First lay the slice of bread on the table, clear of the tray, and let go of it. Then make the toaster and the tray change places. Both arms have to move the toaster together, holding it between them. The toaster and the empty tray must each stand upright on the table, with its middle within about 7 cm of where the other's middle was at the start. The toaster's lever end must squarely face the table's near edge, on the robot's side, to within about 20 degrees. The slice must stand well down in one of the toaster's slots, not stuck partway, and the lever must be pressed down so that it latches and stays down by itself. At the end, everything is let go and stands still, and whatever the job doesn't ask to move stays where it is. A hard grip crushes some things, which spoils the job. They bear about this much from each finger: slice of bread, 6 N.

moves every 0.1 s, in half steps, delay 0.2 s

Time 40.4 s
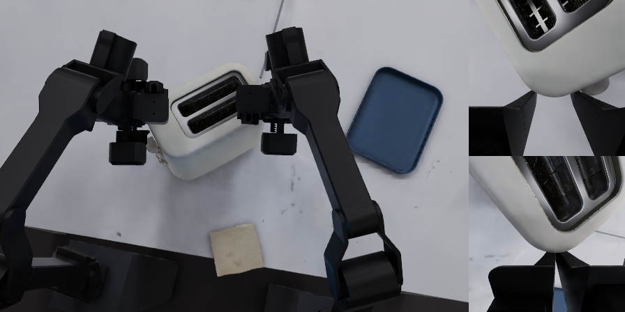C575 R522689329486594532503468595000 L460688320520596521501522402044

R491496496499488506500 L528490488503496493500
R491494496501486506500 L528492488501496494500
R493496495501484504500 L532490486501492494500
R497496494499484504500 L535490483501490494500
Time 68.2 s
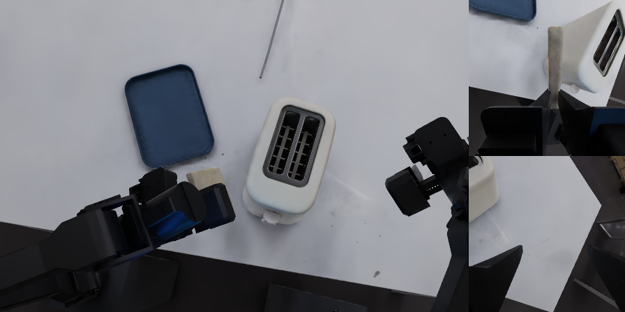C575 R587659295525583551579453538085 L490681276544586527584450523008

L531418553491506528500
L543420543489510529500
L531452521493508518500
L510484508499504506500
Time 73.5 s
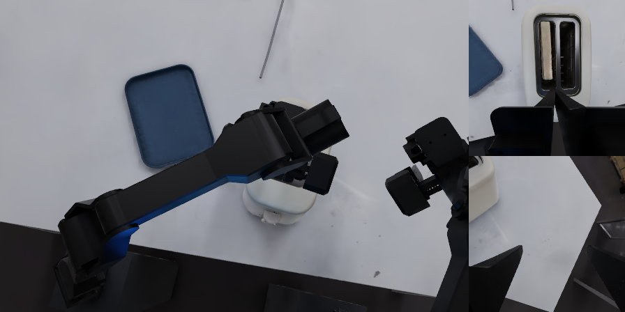C575 R587659295525583551579453538085 L521675295519596522593490464000

L502494498518508468500
L502494498518508468500
L502494498519506470500
L502494498519506470500
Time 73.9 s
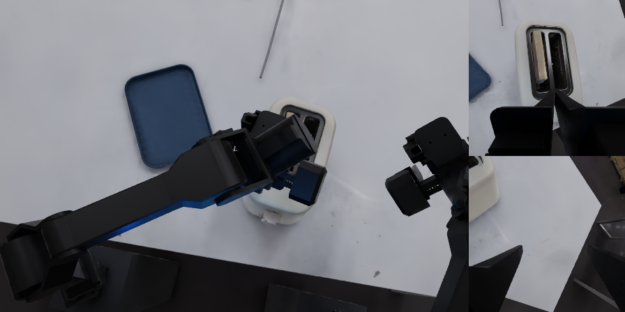C575 R587659295525583551579453538085 L522674295543584532586473456000

L502492498519506470500
L500492498519508470500
L500492498521506469500
L502492498521506469500
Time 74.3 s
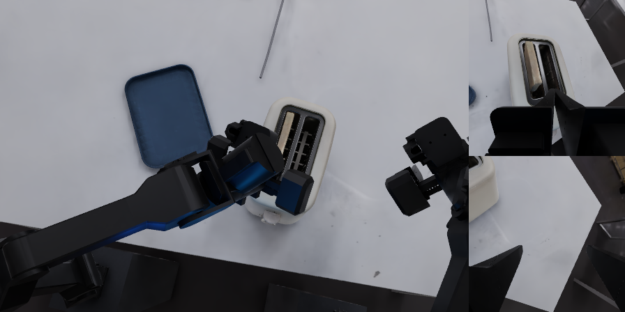C575 R587659295525583551579453538085 L522673294559571539578464449000

L501494496521506469500
L502494498513504481500
L500498498505502493500
hold
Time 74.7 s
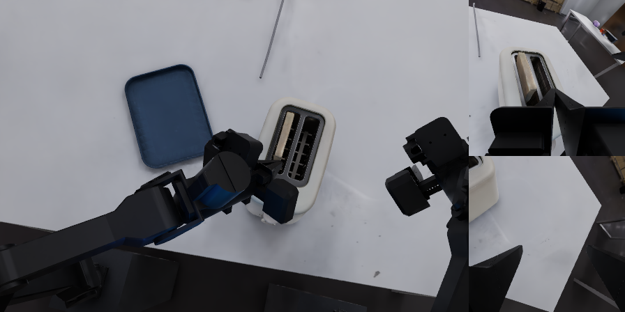C575 R587659295525583551579453538085 L522672294573552545568456441000

hold
hold
hold
L502510489502502508500
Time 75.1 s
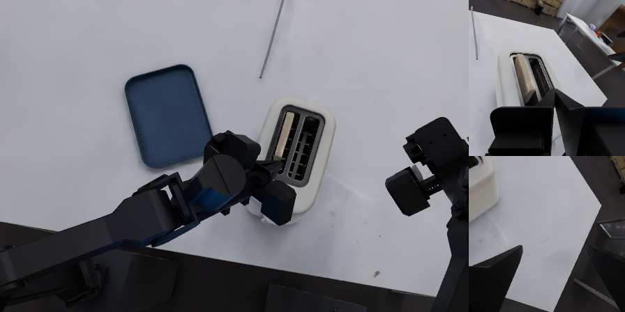C575 R587659295525583551579453538085 L522672294574550545567456440000

L504532458511508526500
L502552424523518544500
L495560409531524555500
L486550417533524553500
L487532443525518536500
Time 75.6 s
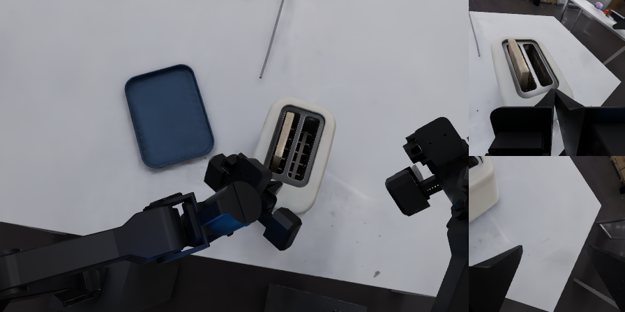C575 R587659295525583551579453538085 L522680281564562544567482428000

L494512479511508516500
hold
hold
hold
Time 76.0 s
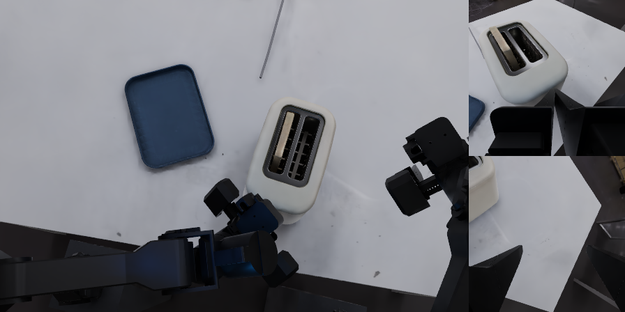C575 R587659295525583551579453538085 L520684274558567546562501422000

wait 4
L500512498
L500524498
L500532500
L500520500
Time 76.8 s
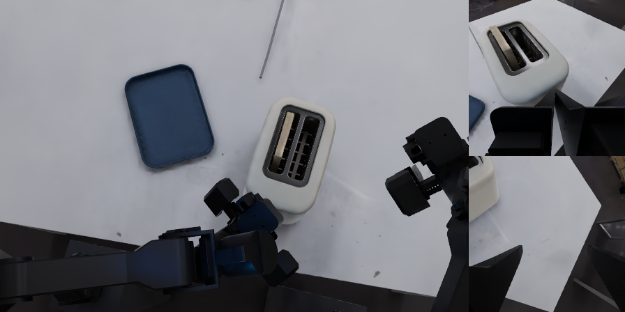C575 R587659295525583551579453538085 L520685274558567546562501422000

L500520500
L500524500
L500532500
L500520500
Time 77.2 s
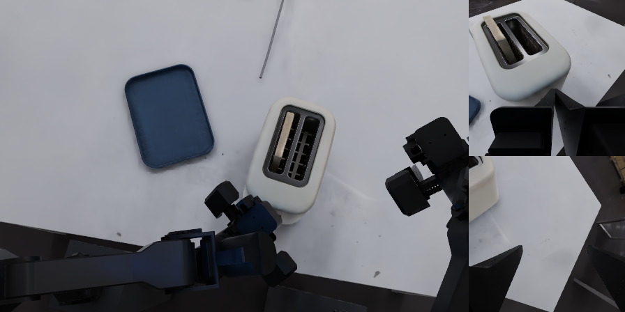C575 R587659295525583551579453538085 L520690274558567546562501422000

L500520500
L500522502
L500532502
L500520500
